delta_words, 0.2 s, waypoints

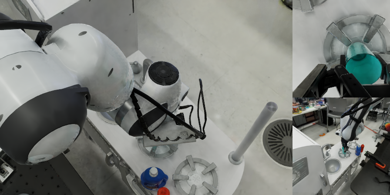R 41 995 410, 0 100 0, -99 1 -13, 47. Camera 1052, 0 88 47, 100 0 0

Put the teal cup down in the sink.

R left 1 near 1 tipnear 1 close 40
